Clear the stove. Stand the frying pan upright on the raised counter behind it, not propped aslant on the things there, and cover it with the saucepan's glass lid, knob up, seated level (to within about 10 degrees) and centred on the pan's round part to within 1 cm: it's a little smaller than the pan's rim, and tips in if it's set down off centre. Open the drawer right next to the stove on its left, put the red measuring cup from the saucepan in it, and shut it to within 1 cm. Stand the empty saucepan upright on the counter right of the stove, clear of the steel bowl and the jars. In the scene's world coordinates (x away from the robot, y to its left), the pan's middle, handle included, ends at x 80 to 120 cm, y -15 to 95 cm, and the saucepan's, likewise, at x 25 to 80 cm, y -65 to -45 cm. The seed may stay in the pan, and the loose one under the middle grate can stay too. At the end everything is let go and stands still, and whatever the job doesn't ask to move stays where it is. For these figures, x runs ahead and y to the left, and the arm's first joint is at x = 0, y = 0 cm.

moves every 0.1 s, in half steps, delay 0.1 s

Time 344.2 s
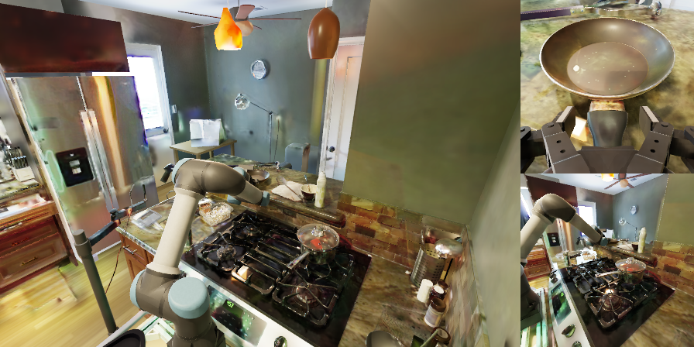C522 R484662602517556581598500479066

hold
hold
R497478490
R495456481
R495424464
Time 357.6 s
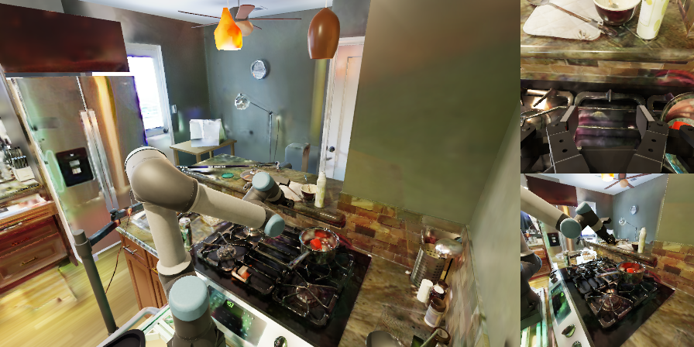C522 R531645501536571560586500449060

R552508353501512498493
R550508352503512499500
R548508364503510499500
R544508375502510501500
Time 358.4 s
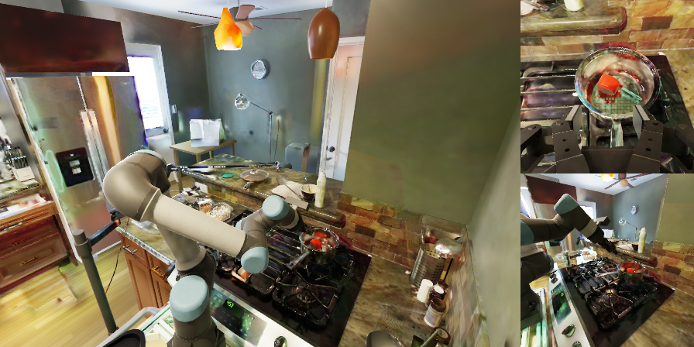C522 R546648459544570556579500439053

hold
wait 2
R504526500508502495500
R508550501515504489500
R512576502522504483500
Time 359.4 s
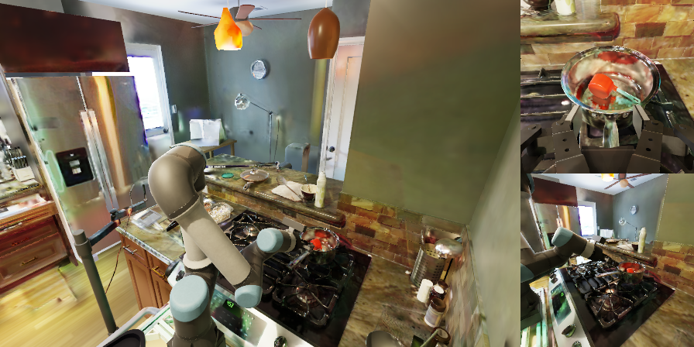C522 R549665459554553565577499436053

R511568504511502494495
R509554505505500498493
R506548507
R503526503
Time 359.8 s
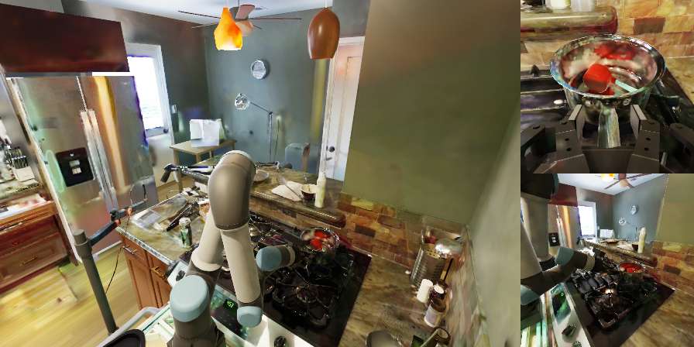C522 R551676459557547567576500435047

R501512503
hold
hold
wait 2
R502500501500500500460
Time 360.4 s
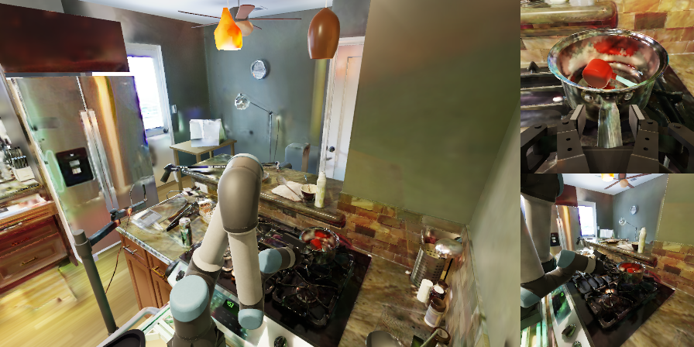C522 R551678460557547567576500435046

R500500500500500500460
R500500500500500500460
R500500500500500500469
R500500500500500500477
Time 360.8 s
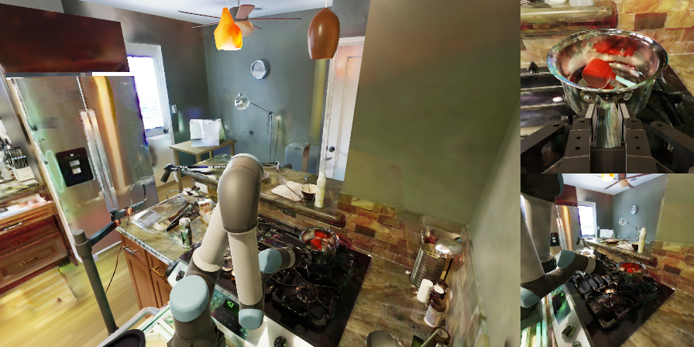C522 R551678460557547567576500435023

R500500500500500500477
R500482500500500500477
R501464498
R509446493
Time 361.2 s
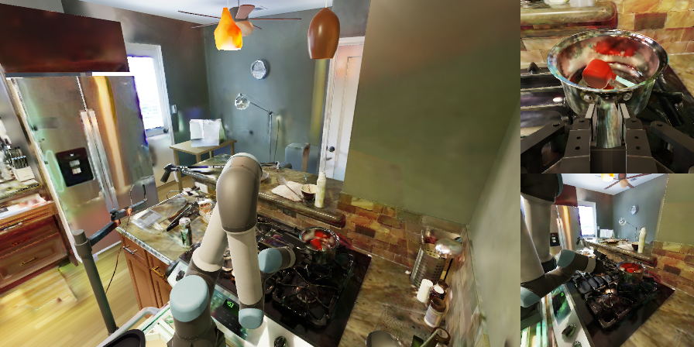C522 R551677460557547567576501435023

R517442489
R525448486
R525458484
R517476489
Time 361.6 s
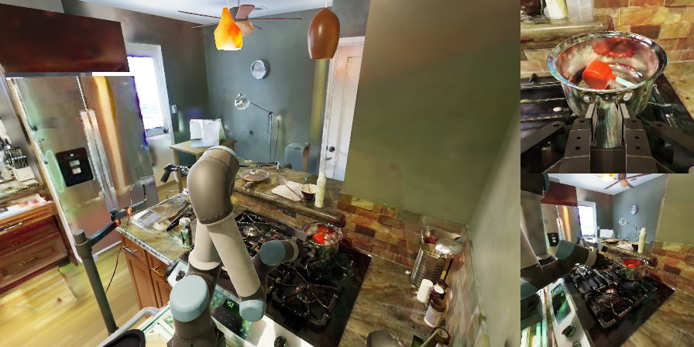C522 R554668458557548567576501435023

R508486495
R503494499
R503494499
R503494499
R500496500
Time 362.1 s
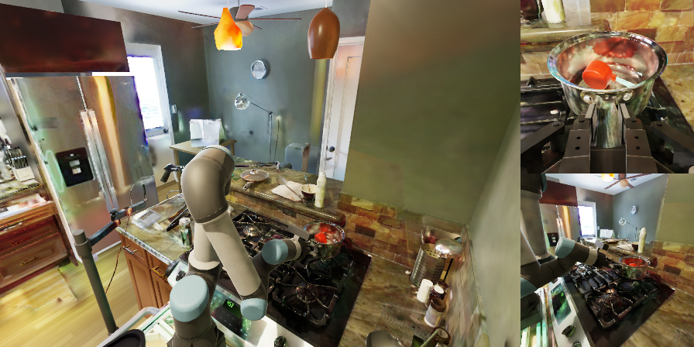C522 R555666457557547567576501435023

hold
hold
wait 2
R522502483500502500490
R541504466500504500490
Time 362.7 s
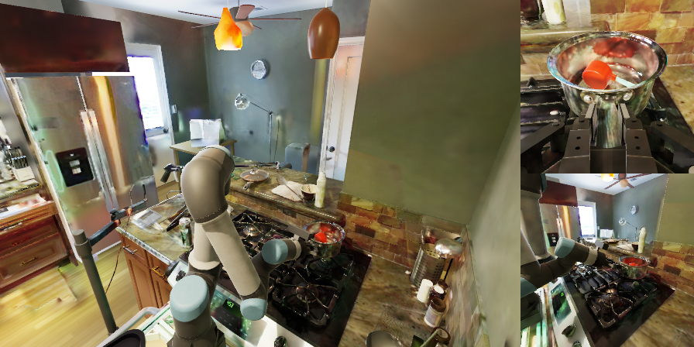C522 R556666457557547567576500435023

R575510439500508500490
R591514424500510500490
R610516407500512500490
R614516404500512500490
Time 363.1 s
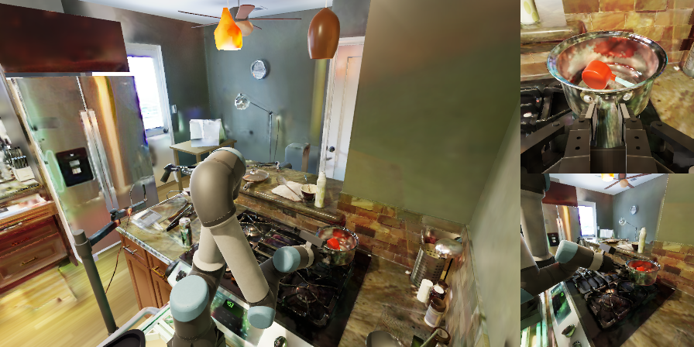C522 R569667446561547564573500432023

R618516404499512502490
R617518406499512502490
R616518405499510502490
R616520403500510500490
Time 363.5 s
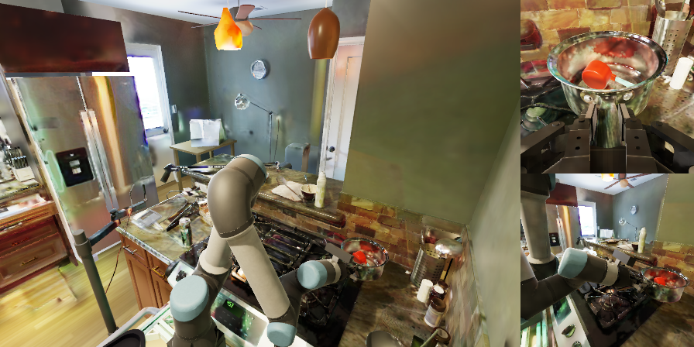C522 R590669429565547559568499426023

R601538416502510501490
R584556432502510501490
R545576461
R522580483
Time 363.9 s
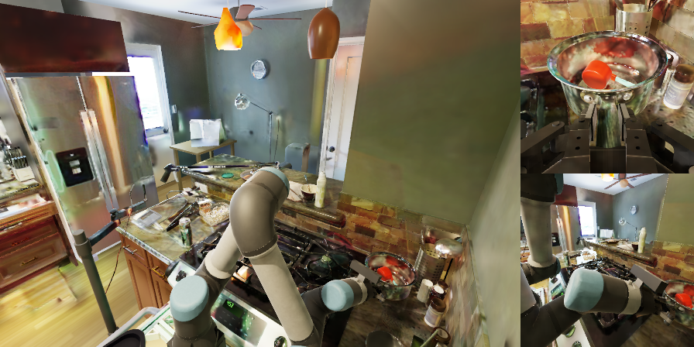C522 R608676414569546556563499422023

R501582498
R500578500
R500558500
R500542500
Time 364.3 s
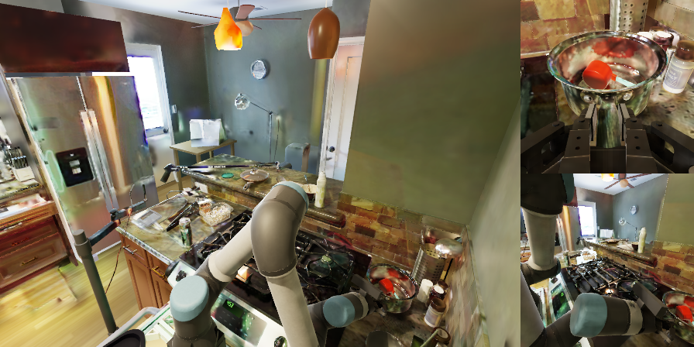C522 R609689413569546555563500422023

R500520500
R500512500
R500506500
R500506500
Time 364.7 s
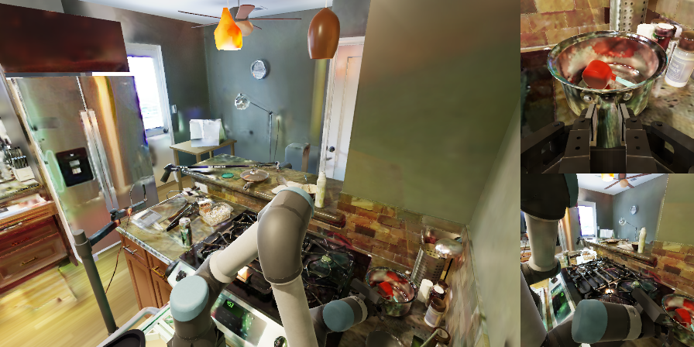C522 R609693413569546555563500422023

R498506499
R498506499
R497504501499500502529
R499502502499500502529
R499502502499500502529
R499500502500500500522
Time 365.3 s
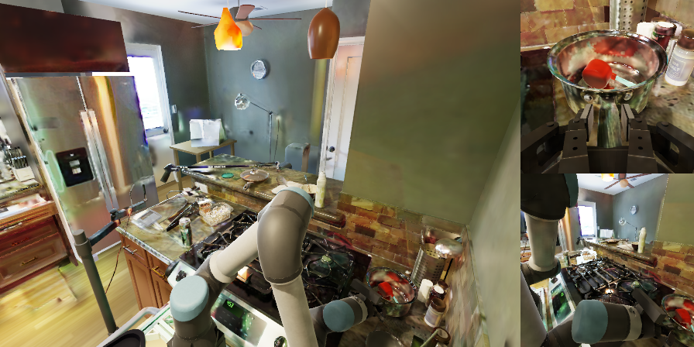C522 R609693413569547555563500422036

R499500502500500500510
hold
hold
hold
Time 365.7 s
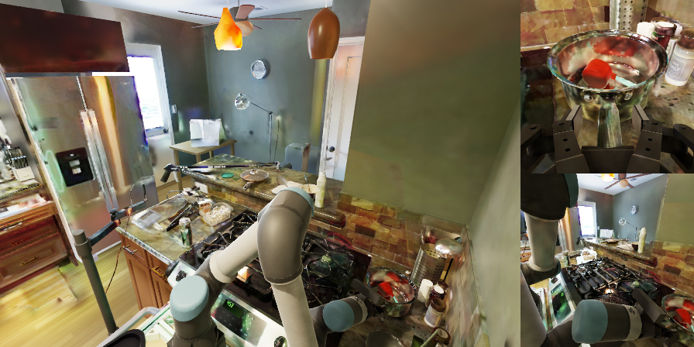C522 R609693413569547555563500422052

hold
R507478505500496496500
R515456512499494491500
R527414525495488481500
R533388536493486474500
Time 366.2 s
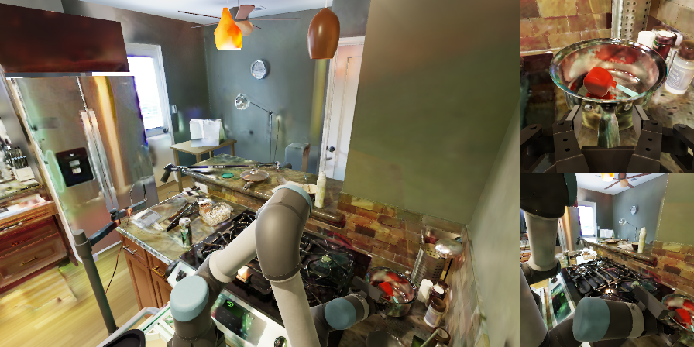C522 R611688414569545557564497424052

R535374559487480473500
R532380574485476477500
R523414601473470487500
R516446615465468495500
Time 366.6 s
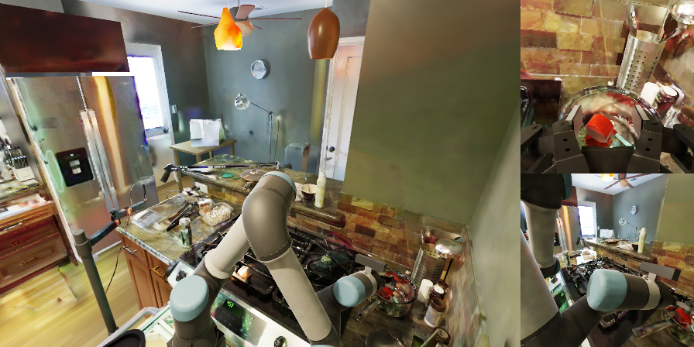C522 R617668425567540562572482433052

R507492604453472506500
R504516579449476510500
R508538540445478515505
R517540517442478518505
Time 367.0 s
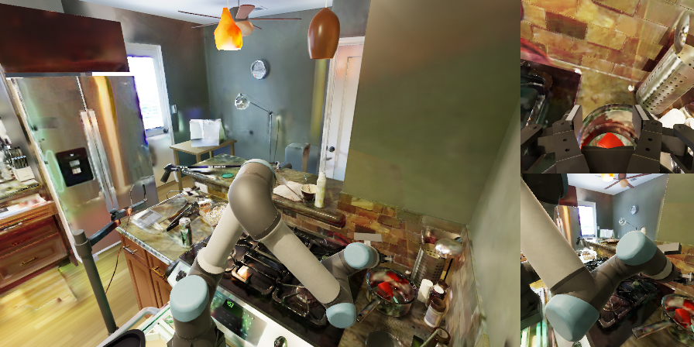C522 R618668442554560558583469454052

R527538491440474518506
R534532483439470515500
R542528475439464513500
R548524476439462513500
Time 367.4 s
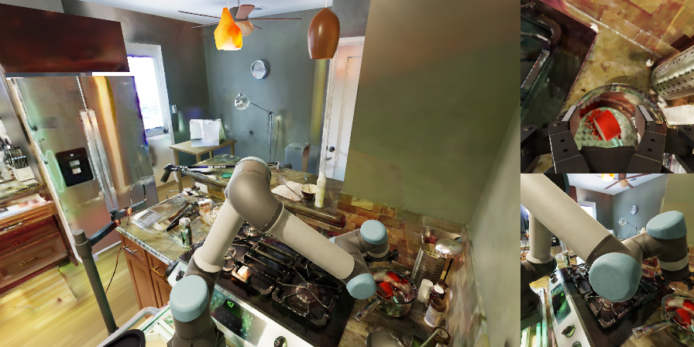C522 R624675441536586535593467486058

R554514476443460515500
R559508480446460513500
R549502484460466510500
R536504490469472508500
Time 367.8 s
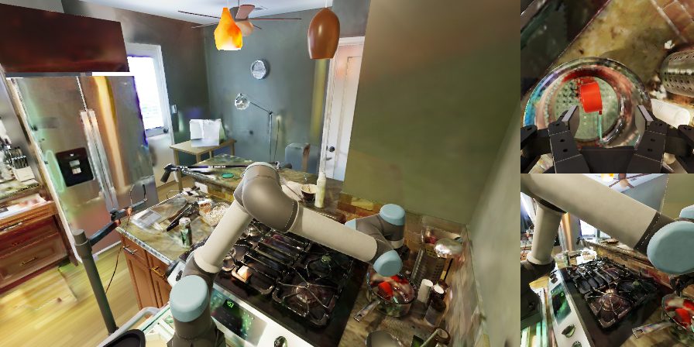C522 R632677437524596513595474516058

R517502496485486505500
R506504500493494502500
R500502500
hold
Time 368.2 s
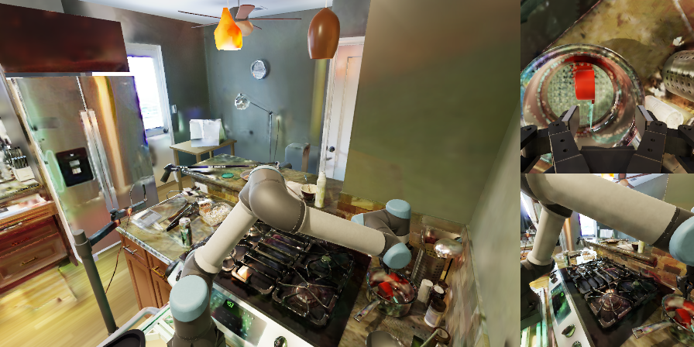C522 R635677436520598505594479527058

hold
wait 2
R495520496498500510500
R490540492495500518500
R483568487492500527495
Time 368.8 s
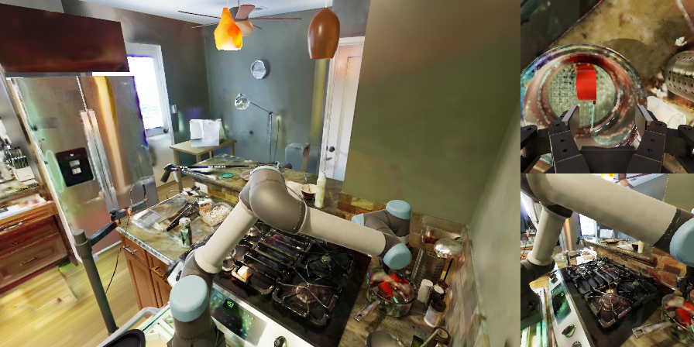C522 R635680436515599504595484527058

R480582484491498529495
R483588487493498523494
R490584492497500514500
R498574495498500506500
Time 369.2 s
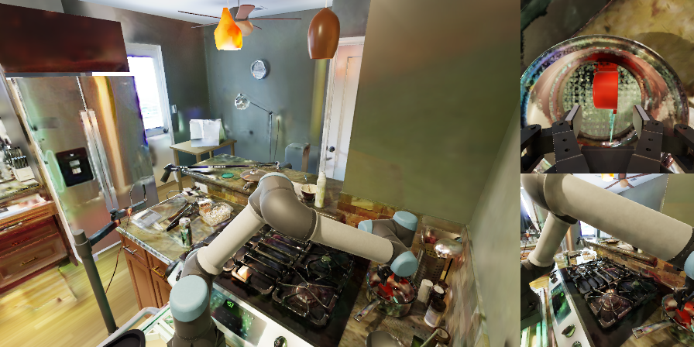C522 R632693434502600501596498528053

R499570497
R499554497
R498546499
R499526497
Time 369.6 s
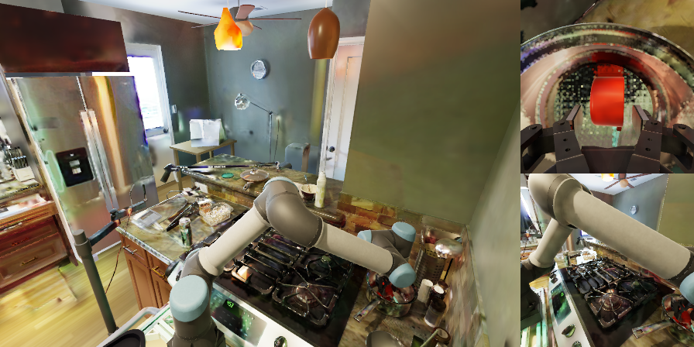C522 R632704433500600500596500528052

R499516497
R498504499
R498504499
R498504499
hold
R499500497500502500460
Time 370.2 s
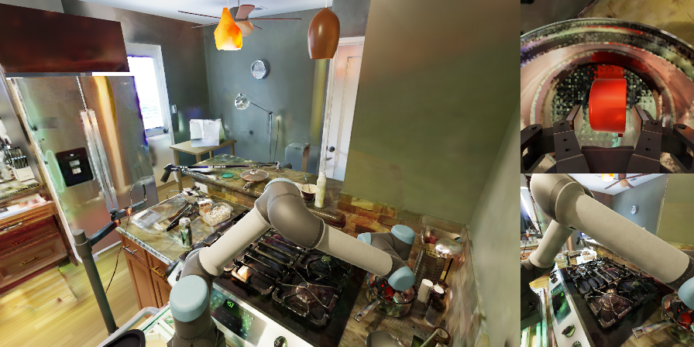C522 R632706433500600500596500528052

R501498498500502500460
R500498500500500500460
R500498500500500500463
R500498500500500500472
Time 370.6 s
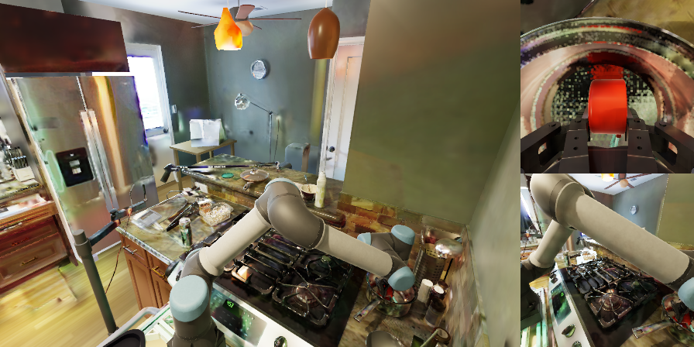C522 R632706433500600500596500528028

R500498500500500500472
R500476500500500500472
R500454500
R501416498
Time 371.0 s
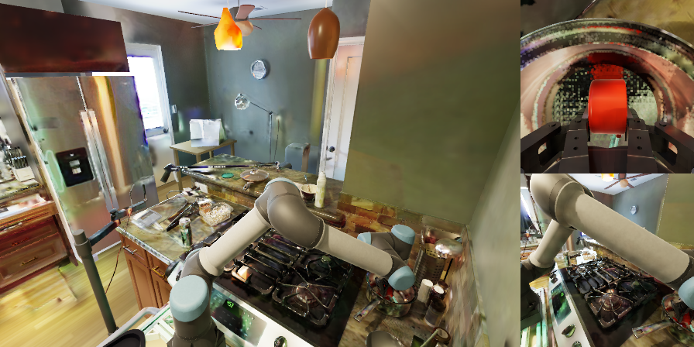C522 R631704433500600500596500528028

R503392499
R504376500
R504378500
R503400499
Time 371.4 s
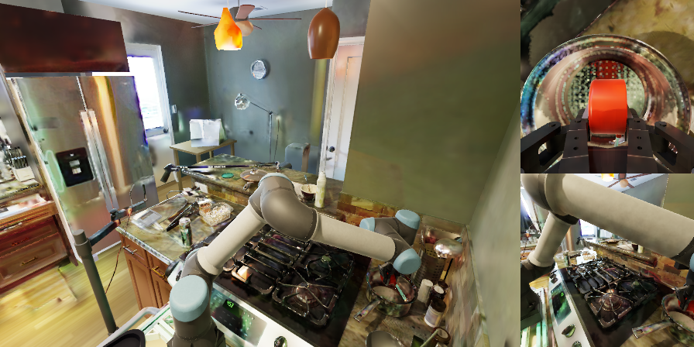C522 R631687433499600500596501528028

R503422499
R503456499
R503476499
R502490501
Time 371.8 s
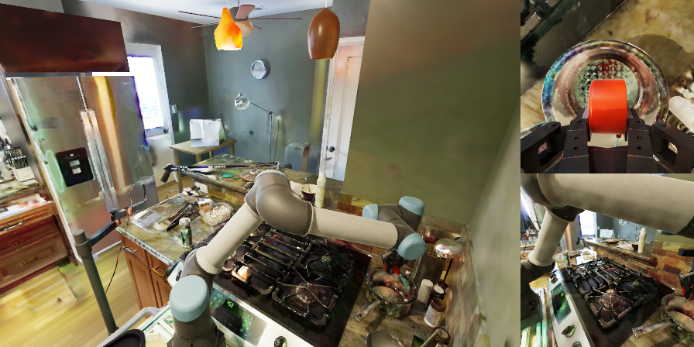C522 R631676433499600500596501528028

R502490501
R503490499
R503490499
R502492501
R500496500
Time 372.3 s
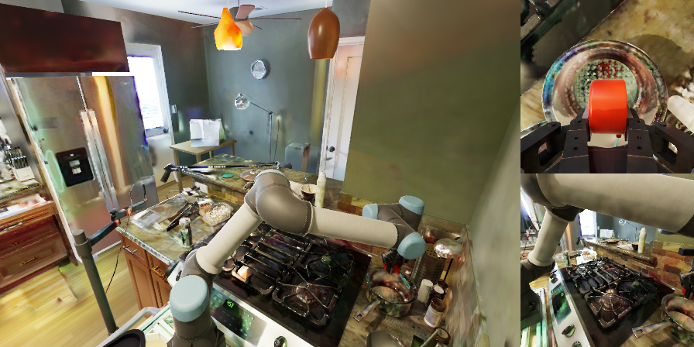C522 R632675433500600500596500528028

hold
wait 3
R506472511506502496490
R510446523511502494490
R517394541522506487490
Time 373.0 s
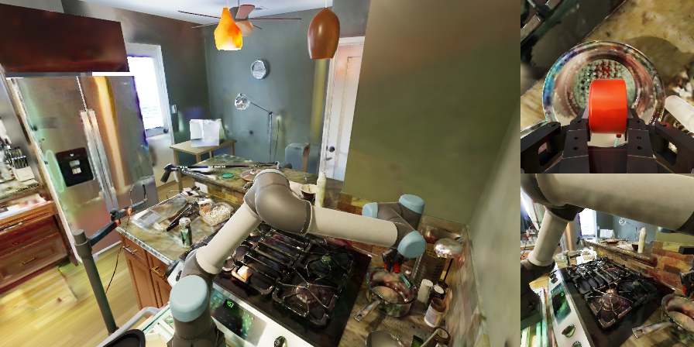C522 R632672434501600502596498527028

R520364548528508483490
R519336550534510479490
R517334545533510481490
R510328536533508481490
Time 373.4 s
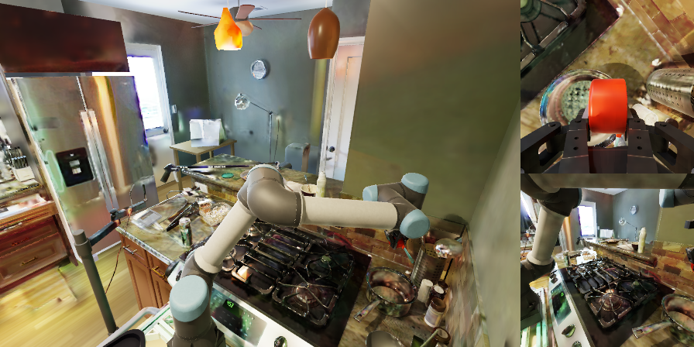C522 R635648443512597519596484521028

R508326531531508480490
R499326525531508480490
R496326522531508482490
R488326515532506482490
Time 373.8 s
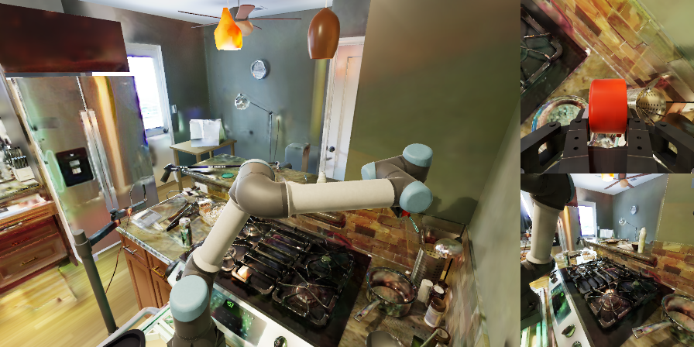C522 R636612449527588539594467510028

R485324511531506482490
R479326498531506482490
R479326488528508483490
R476330467528508483490
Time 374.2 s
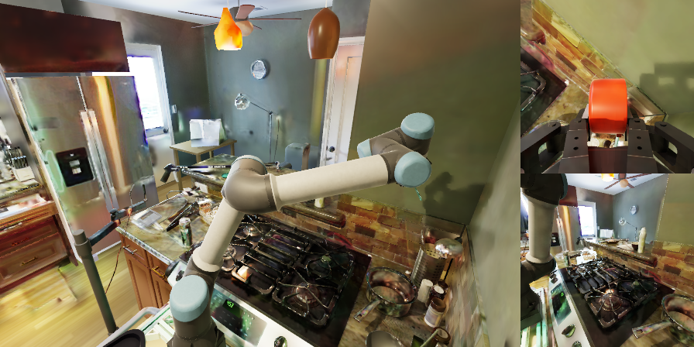C522 R633585450537577552590456501028

R476332457528510483490
R472338440526510482490
R470340433526510482490
R464344426524510481490
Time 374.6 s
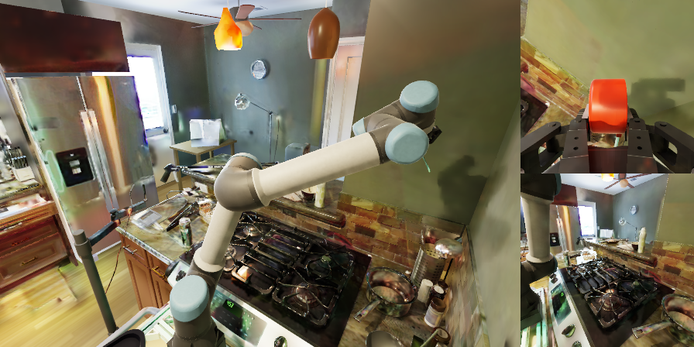C522 R629554442548563561584447488028

R460346425524512483490
R450350423522512483490
R446352422520512482490
R434354427519510479490
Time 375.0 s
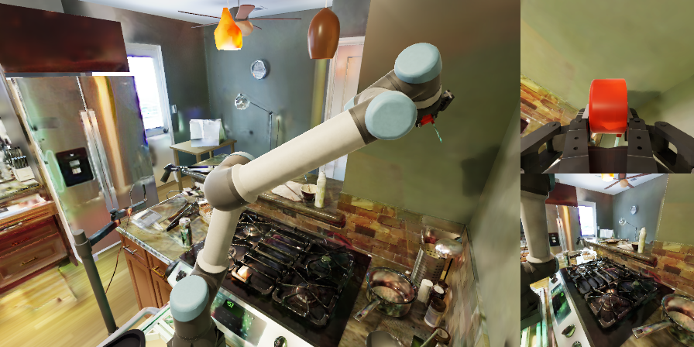C522 R619523427560546565575440473028

R430354432519508479490
R416356444517506479490
R411358453514506480490
R397362471512504479490
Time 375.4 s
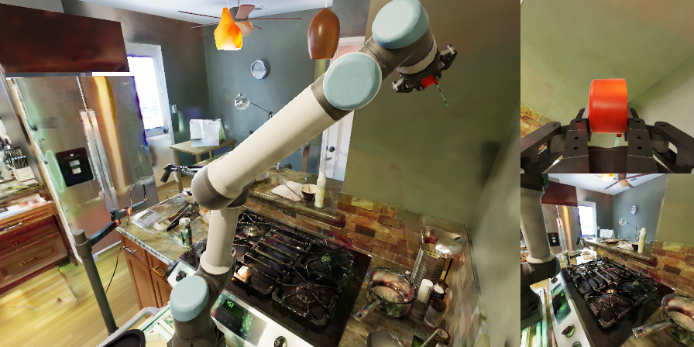C522 R607500417568532566567435464028

R391366484512500479490
R382374502510498478490
R375378512509496478490
R370388525506496479490
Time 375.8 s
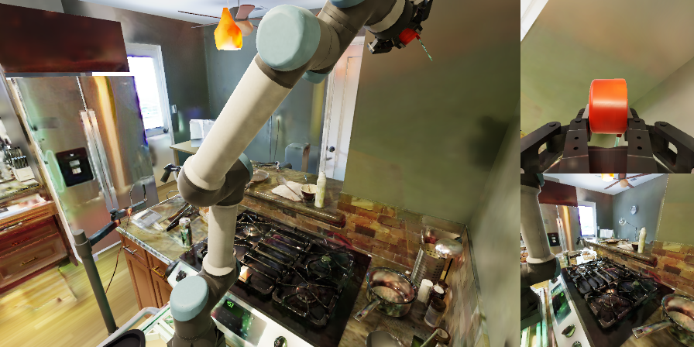C522 R587475415571518568557429459028

R367392535506494479490
R364404547503494480490
R363412557503492480490
R362424569501492481490
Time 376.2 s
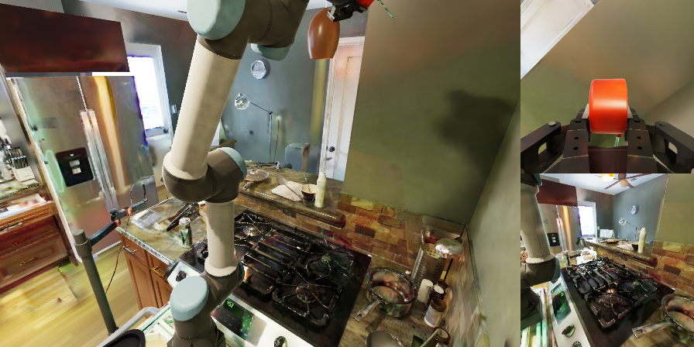C522 R562456422570506571548423459028

R363430578498490482490
R365444590496490483490
R367452597493490485490
R369468606492490486490
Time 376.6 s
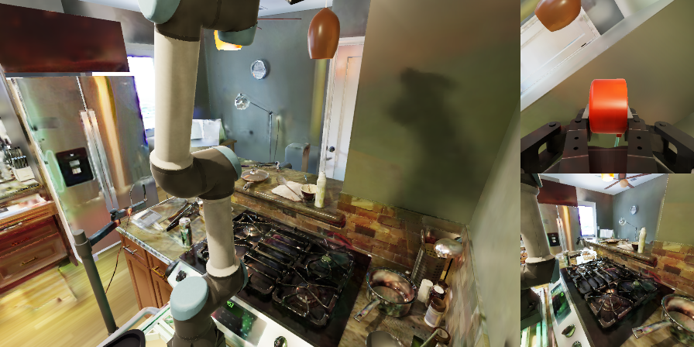C522 R533443439565499576541416463028

R372474611491490486490
R376490622488488487490
R380498628483488487490
R387512632481488488490
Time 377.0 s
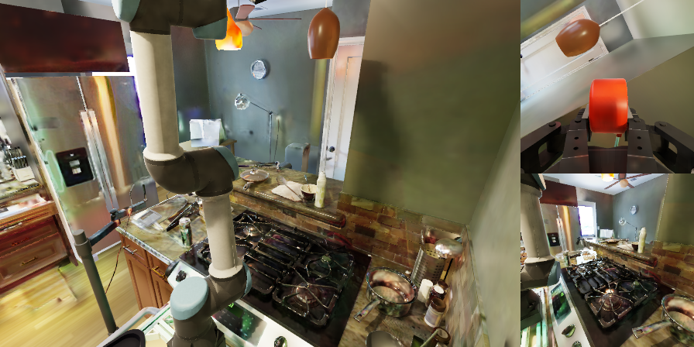C522 R513440458561499579536411471028

R392520632481490488490
R402536634480490490490
R402542634478490490490
R411554633476490491490
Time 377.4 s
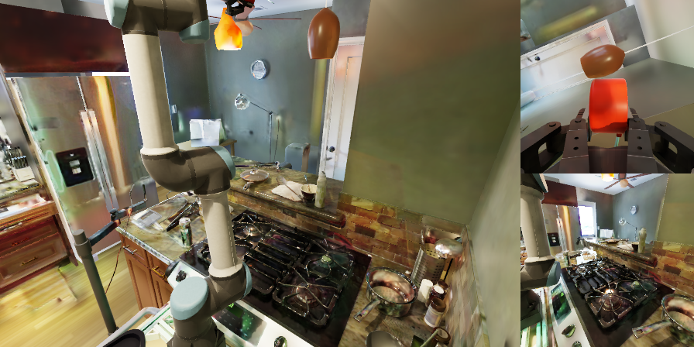C522 R493445484555505583531406485028

R413560632475490493490
R422572631475490497490
R424578631477490500490
R432588626476490501490
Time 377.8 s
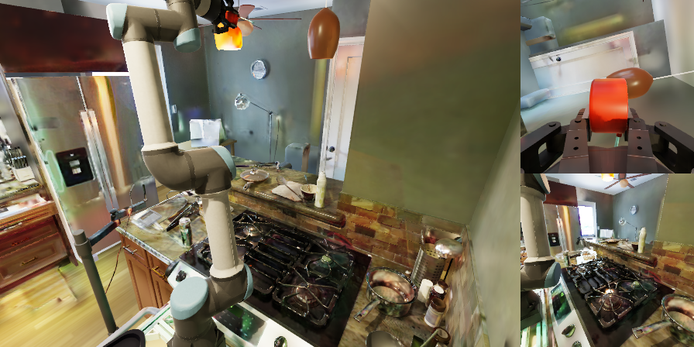C522 R476457509550516585526404502028

R435596625475490503490
R441608621473492504490
R446614619472492506490
R452624608471492508490
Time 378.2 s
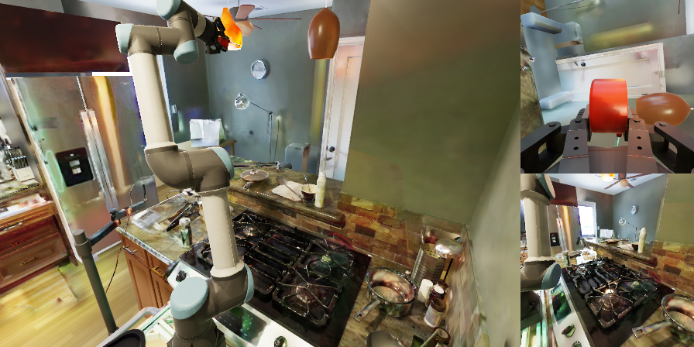C522 R464475532545530584527406519028

R456630603471492508490
R461642590470492512490
R465648581469492514490
R473652565467494519490
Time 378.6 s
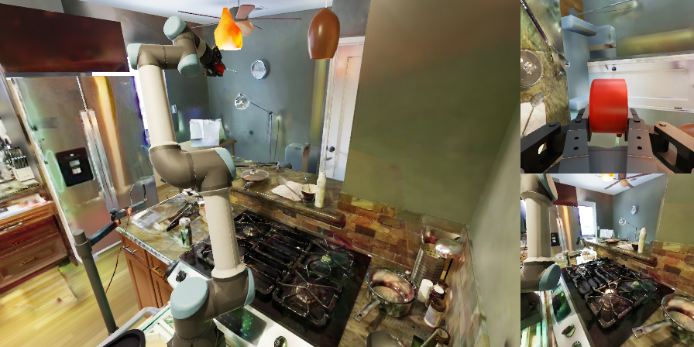C522 R456501551538549579531413539028

R476654557466496521490
R480662546465498523490
R479666539465500525490
R483670523465502525490
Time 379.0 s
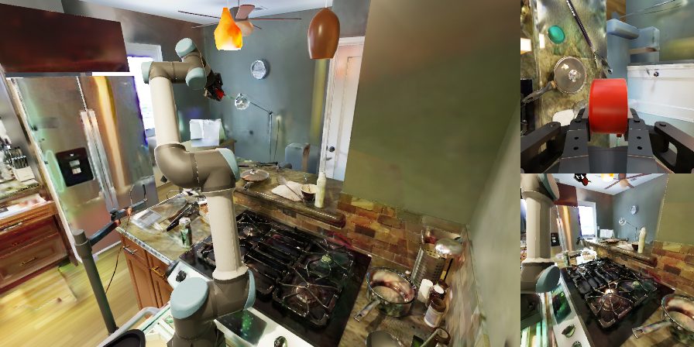C522 R451530562528569567540428557028

R485668516464504527490
R487672499463504529490
R487666489464506531490
R486668469464510533490
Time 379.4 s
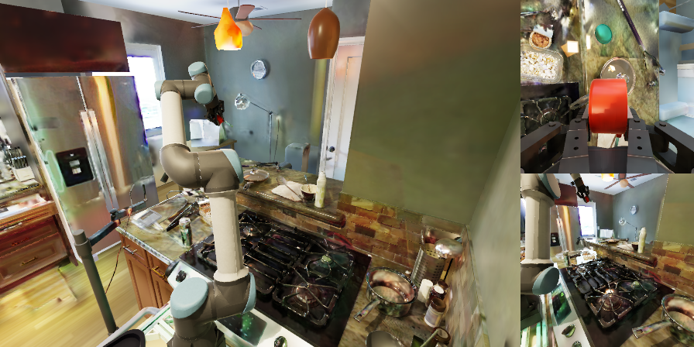C522 R447562565516587547551452571028

R486662458464512533490
R484652436463514535490
R482642424463514535490
R483606427470514529490
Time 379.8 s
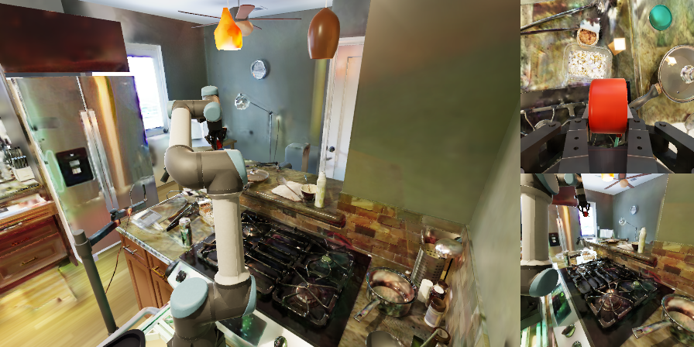C522 R444593556499597524564482575028

R486576441478512524490
R493530467491506512490
R498506484498504506490
R501488496
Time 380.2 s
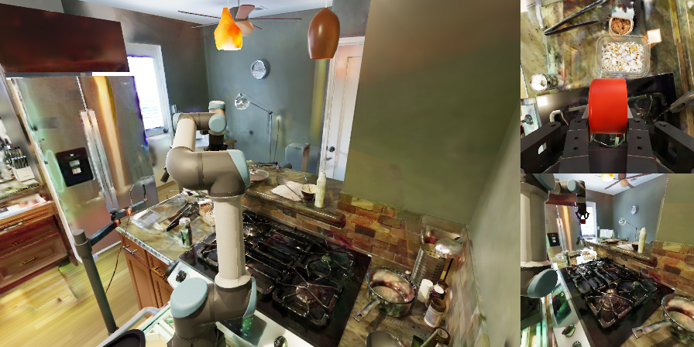C522 R442607547488599511569500572028

R501490496
R501490498
R501490498
R501492498
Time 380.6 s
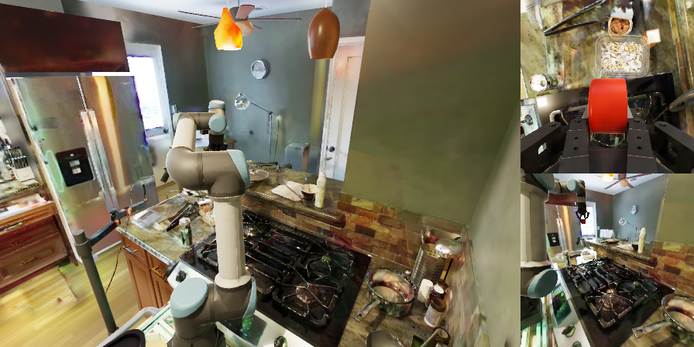C522 R442607547488599512570500572028

R501496498
hold
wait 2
R495522507498500499490
R491546512496498499490
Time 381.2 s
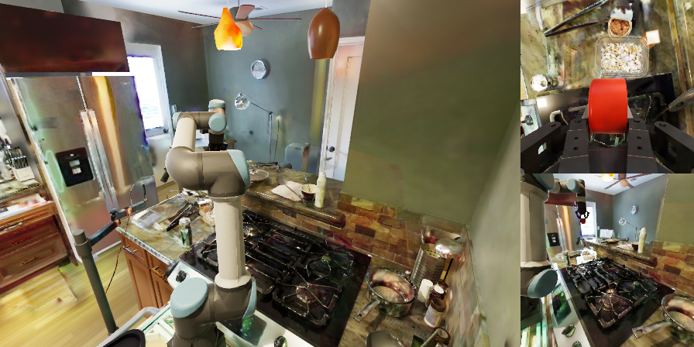C522 R442606547488599512570500572028

R479586520493498495490
R472612523493496495490
R461640524491496495490
R458650520490496494490
